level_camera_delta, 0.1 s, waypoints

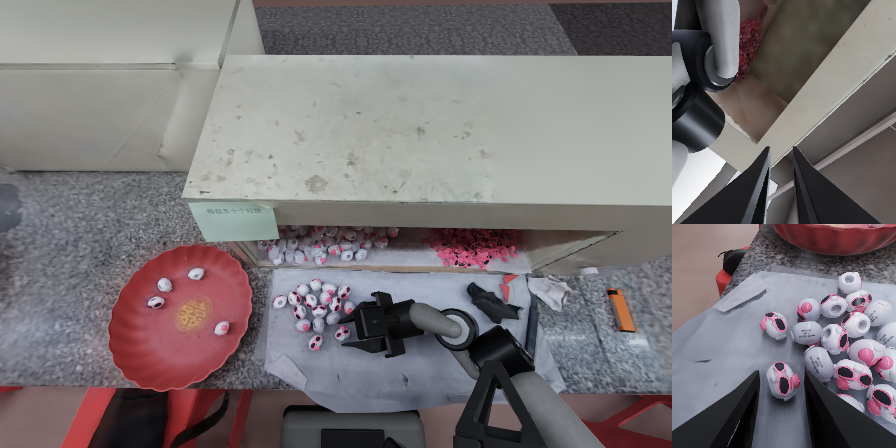R 11 535 35, -85 51 -15, -17 0 99, 34. L 158 318 -21, 25 28 93, -50 -78 37, 17. Camera 538, -1 90 43, 100 1 0

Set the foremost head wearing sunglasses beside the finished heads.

R508485502500501499496 L500502499498501500501
